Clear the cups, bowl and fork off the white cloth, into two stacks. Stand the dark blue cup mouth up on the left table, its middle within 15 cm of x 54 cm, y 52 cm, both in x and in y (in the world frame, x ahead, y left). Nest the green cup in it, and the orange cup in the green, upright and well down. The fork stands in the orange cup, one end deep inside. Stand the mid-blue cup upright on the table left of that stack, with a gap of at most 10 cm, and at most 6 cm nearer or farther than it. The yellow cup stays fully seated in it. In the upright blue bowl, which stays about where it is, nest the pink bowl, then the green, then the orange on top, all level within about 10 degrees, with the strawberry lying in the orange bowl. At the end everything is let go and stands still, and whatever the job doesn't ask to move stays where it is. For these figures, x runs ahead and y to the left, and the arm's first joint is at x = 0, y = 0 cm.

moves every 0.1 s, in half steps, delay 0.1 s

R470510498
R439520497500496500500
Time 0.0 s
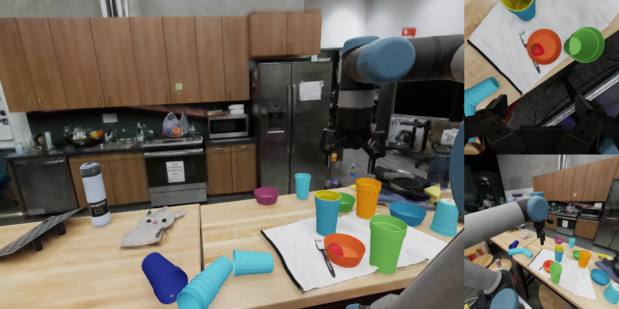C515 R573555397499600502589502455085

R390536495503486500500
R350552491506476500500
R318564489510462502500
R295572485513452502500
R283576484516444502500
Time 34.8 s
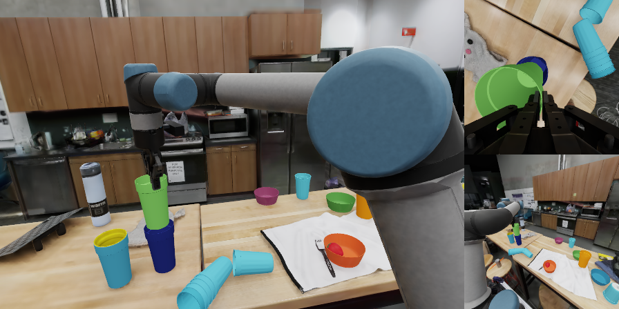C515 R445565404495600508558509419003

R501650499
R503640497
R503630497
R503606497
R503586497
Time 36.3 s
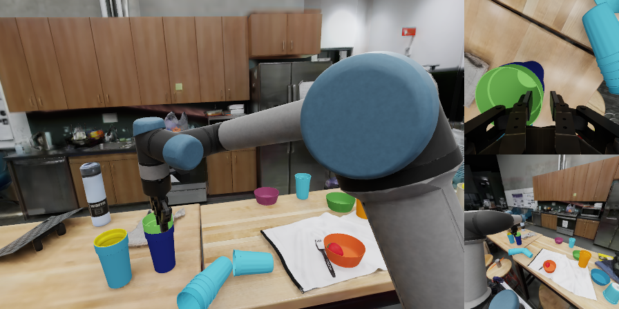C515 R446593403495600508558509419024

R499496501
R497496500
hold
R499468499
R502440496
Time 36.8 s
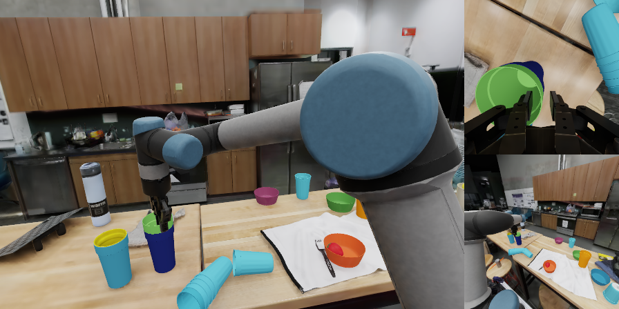C515 R445592403495600508558509419023

R531400501
R558366506
R611376524
R656394539
R693430554
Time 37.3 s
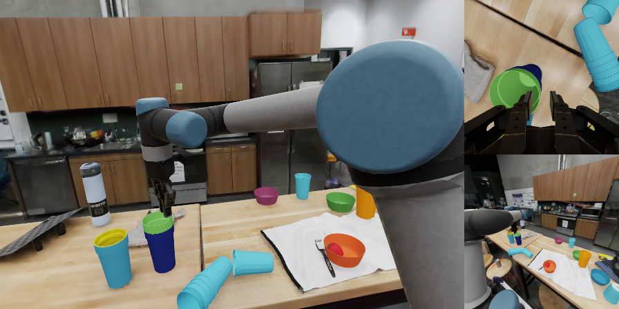C515 R453577405496600508558509419023

R715462563
R726486566
R732500569
R735506569
R736510571
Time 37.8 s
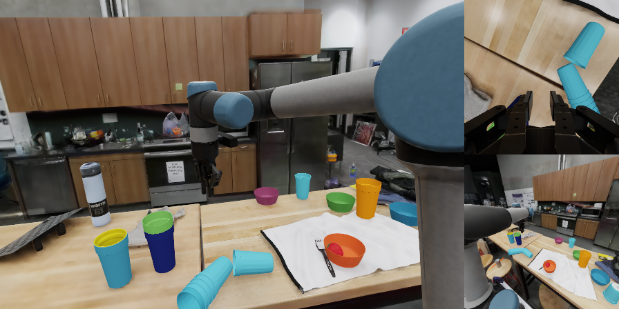C515 R486573415496600508558509419023

R736512571
R736512571
R736512571
R735512569
R735512569
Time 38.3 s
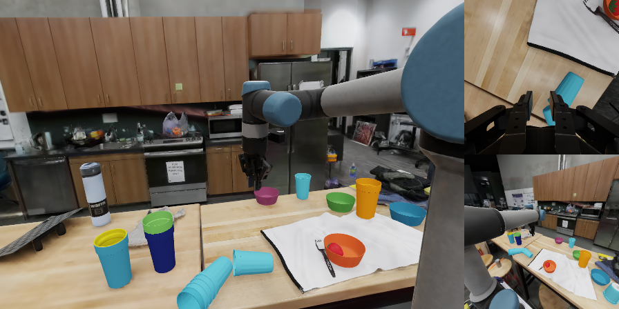C515 R521574427495600508558509419023

R735514569500500503500
R736514568
R737514569
R737514569
R737514569
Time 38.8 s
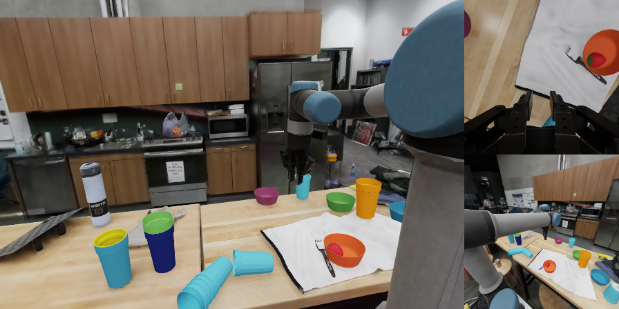C515 R556576438494600508557509419023

R736516568
R735518569
R736518571499500499504
R735518572
R735522572500500500505
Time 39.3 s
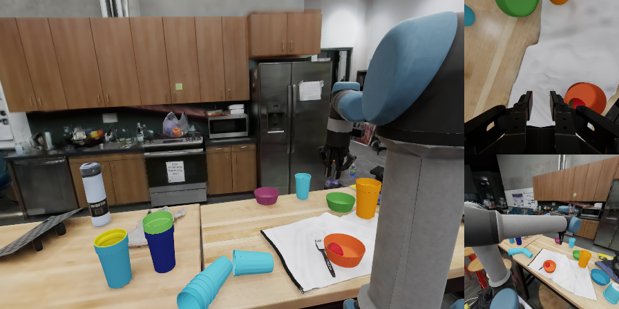C515 R591579449494600507557509419023

R735526572500500500505
R729532569
R722536567
R687544557
R655550546
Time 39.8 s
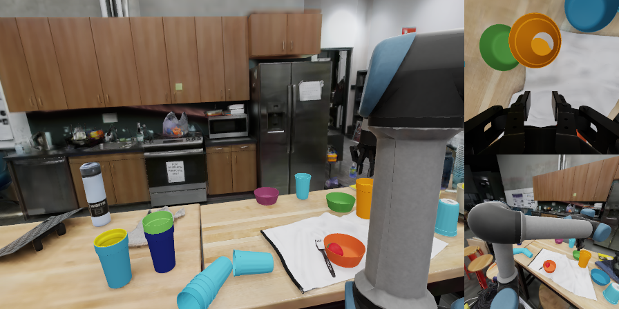C515 R625583460494600507557509419028

R604540531
R565528518
R535516511
R518508505
R508504503
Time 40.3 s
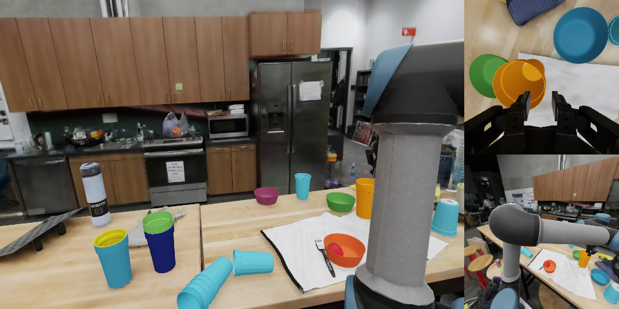C515 R637588463494600507557509419028

hold
R496498498
R494498497
R494498497
R494498497
R494498497
R494498497
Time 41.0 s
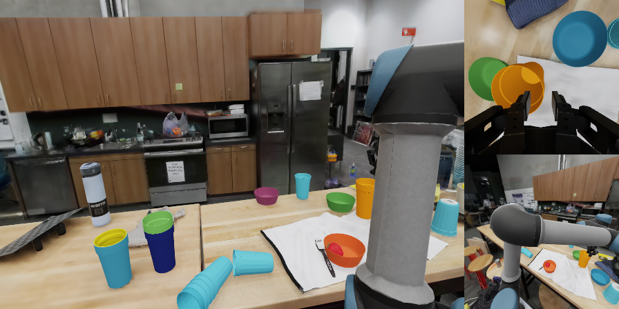C515 R638588464495600507557509419028

R496498498
hold
hold
hold
hold
